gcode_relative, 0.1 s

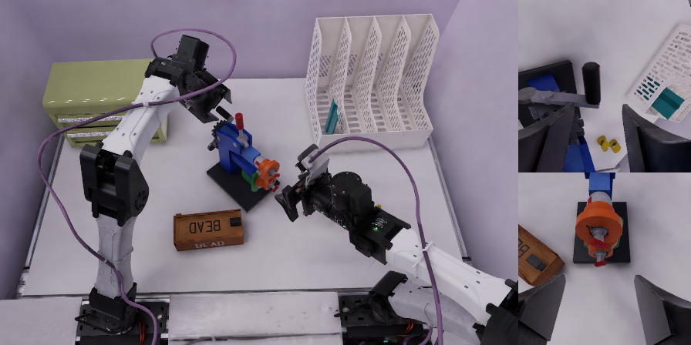R 250 -89 178, 71 62 -33, 67 -75 2, 76. L 482 76 186, 48 -23 -85, 58 -64 50, 50. Camera -165 16 952, 51 -4 -86, -4 -100 2

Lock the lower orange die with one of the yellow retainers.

T1 G91 G1 X0.0 Y0.0 Z0.0 A0.0 B0.0 C0.0 S76.6
T2 G91 G1 X2.3 Y0.2 Z-3.6 A0.0 B0.0 C0.0 S50.5
